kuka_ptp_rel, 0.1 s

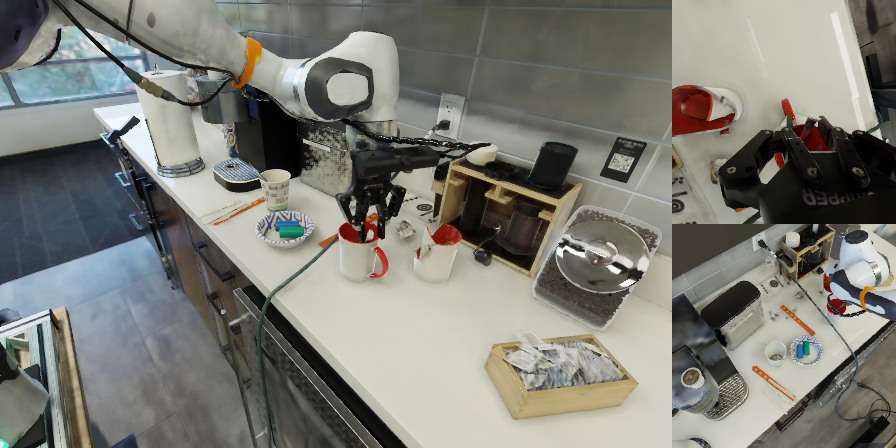R joints -4 26 -12 -89 -6 115 -84, 648 -202 136, -7 -19 -98, -95 32 1, 38. Camera 242 -586 515, 53 65 -54, 78 -63 1

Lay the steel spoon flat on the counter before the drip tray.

; hold
